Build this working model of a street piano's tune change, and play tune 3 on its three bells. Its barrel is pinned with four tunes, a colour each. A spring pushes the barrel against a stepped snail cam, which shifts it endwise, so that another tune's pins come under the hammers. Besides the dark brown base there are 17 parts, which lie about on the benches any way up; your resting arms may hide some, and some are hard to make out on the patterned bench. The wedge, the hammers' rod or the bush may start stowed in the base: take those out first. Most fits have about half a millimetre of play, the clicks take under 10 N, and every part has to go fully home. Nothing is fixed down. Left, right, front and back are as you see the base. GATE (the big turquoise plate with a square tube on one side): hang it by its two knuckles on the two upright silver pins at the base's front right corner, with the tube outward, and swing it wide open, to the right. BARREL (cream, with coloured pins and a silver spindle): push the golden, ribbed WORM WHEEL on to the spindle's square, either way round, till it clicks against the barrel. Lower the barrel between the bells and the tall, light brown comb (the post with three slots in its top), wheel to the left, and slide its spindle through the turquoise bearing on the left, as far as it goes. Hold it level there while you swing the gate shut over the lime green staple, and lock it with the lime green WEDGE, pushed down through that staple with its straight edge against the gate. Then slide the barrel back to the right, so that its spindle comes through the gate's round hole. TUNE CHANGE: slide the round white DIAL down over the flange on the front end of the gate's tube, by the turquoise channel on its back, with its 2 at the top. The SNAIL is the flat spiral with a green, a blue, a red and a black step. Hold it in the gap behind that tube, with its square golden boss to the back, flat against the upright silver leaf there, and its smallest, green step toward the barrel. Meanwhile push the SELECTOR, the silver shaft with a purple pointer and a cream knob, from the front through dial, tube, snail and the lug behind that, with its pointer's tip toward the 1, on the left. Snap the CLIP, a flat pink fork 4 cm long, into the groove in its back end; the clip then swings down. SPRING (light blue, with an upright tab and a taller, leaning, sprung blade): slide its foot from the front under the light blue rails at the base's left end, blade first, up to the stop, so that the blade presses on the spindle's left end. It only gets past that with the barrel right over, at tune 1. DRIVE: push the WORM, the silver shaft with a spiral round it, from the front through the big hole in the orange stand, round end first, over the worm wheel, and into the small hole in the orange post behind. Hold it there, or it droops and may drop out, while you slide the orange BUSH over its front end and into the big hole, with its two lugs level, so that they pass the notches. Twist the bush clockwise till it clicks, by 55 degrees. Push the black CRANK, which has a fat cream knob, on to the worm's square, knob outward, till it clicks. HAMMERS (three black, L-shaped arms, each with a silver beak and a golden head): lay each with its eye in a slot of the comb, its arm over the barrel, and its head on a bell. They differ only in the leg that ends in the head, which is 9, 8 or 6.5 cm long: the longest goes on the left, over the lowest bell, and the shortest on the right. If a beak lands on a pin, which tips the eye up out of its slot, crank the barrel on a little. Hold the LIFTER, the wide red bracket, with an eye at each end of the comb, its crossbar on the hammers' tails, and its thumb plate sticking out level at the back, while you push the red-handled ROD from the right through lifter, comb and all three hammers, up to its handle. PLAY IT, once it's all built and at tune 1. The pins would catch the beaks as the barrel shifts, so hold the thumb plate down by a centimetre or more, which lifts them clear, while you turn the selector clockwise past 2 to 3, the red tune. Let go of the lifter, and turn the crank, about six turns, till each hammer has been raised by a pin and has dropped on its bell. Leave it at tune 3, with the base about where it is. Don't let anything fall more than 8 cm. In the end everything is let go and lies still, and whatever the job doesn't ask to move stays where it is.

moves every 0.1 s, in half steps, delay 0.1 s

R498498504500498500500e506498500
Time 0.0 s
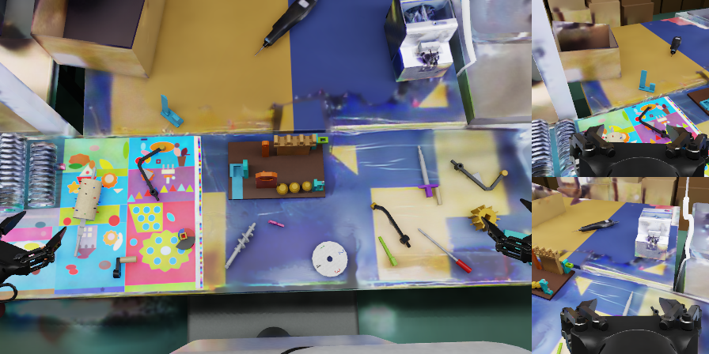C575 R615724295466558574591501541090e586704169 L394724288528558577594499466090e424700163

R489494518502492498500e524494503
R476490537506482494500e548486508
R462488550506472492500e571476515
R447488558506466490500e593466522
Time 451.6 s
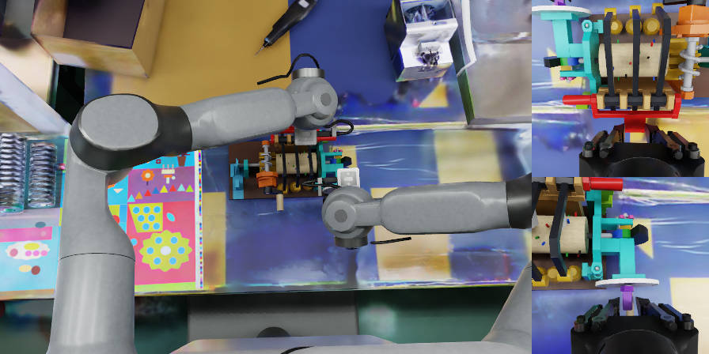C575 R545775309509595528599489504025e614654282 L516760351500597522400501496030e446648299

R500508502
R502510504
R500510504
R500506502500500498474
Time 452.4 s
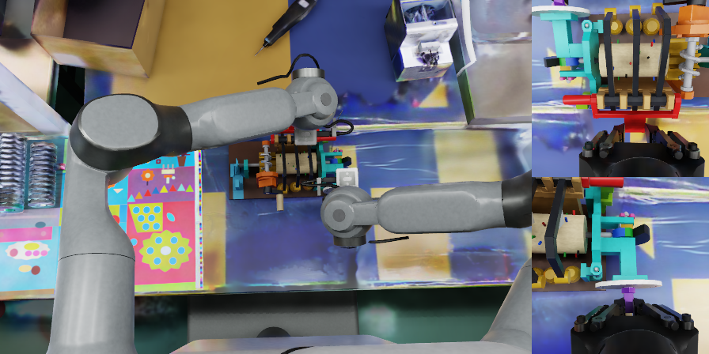C575 R546777309510595528599489504012e614655282 L516760351500597522400501496030e446648299

R500498500500500500489
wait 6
R496500500499500516490
R492500502499500532490
R494498502500500536490
R494498502500500536490
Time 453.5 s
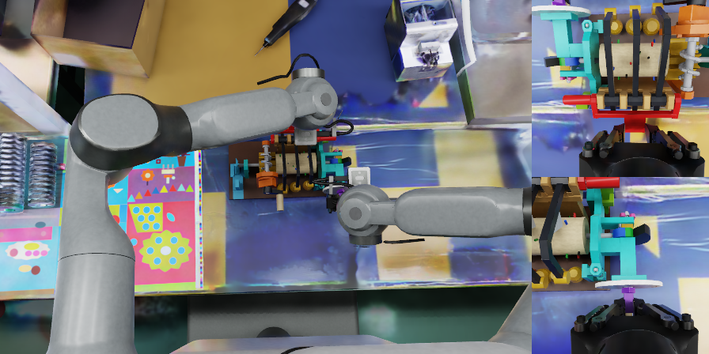C575 R544777309496596528600503504012e620653276 L516760351500597522400501496030e446648299

R494498500498500538490
R494498500498502538490
R494496500498502538490
R494496500498500538490
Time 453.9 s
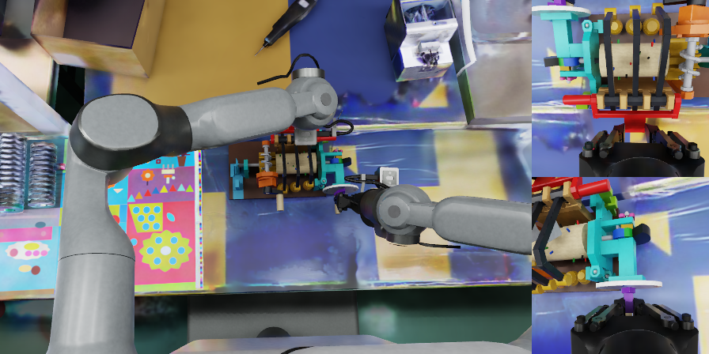C575 R542777309470592527595530504012e631650264 L516760351500597522400501496030e446648299

R494496500498500536490
R494496500500502536490
R494496500500502536490
R494496500498500538490
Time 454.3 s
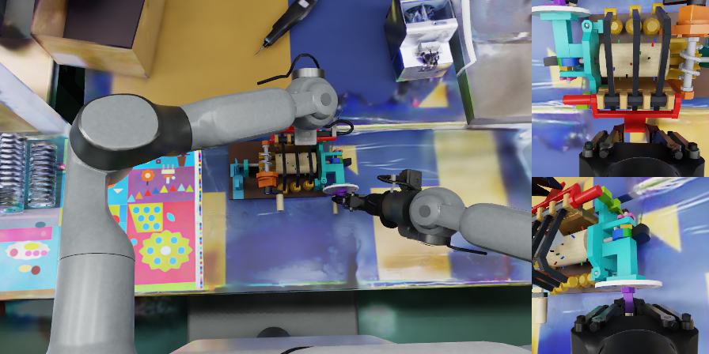C575 R540776309447581526584554503012e637650255 L516760351500597522400501496030e446648299

R496496500498498538490
R496496500498500536490
R496498500498500536490
R494498500498500536490
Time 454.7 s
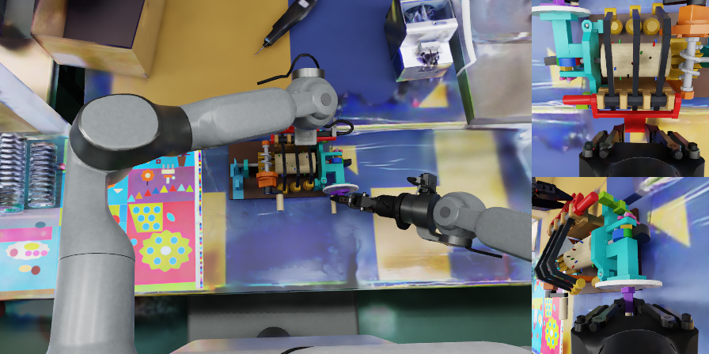C575 R539774309427563525566575503012e637652253 L516760351500597522400501496030e446648299

R496500500499500520490
hold
hold
hold
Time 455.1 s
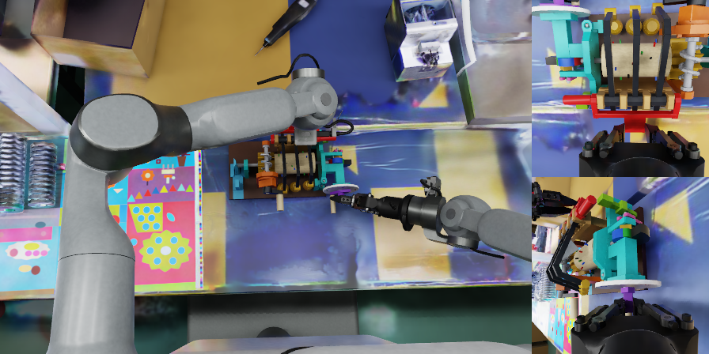C575 R539774309420554525556583502012e636656254 L516760351500597522400501496030e446648299

R496498500499500516490
R496492502499500532490
R496494500498500536490
R496496500498500536490
R496496500498500538490
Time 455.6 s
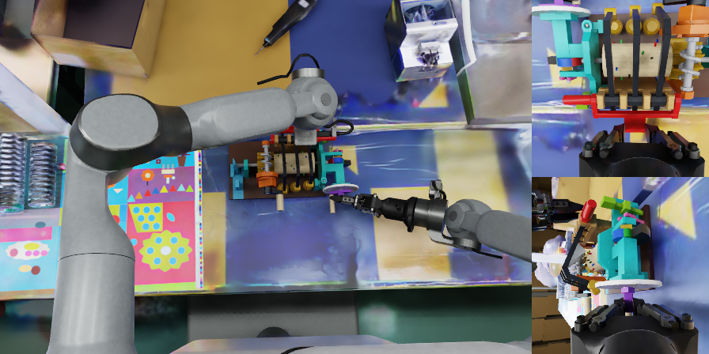C575 R538772309410536524537593501012e632662256 L516760351500597522400501496030e446648299

R496496500498500538490
R498496500500500536490
R498496502500500536490
R498498502499500522490
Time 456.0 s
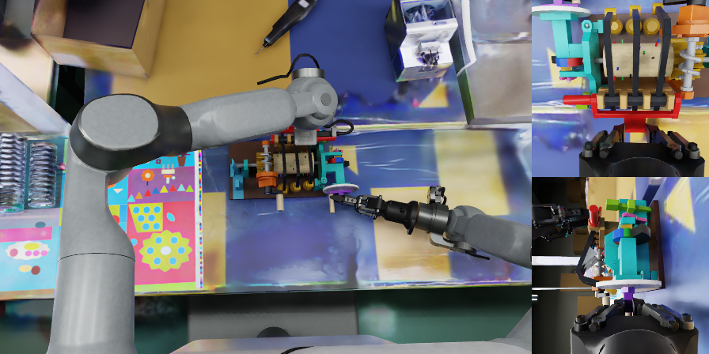C575 R537770309403510524511599501012e624675259 L516760351500597522400501496030e446648299

hold
hold
hold
hold
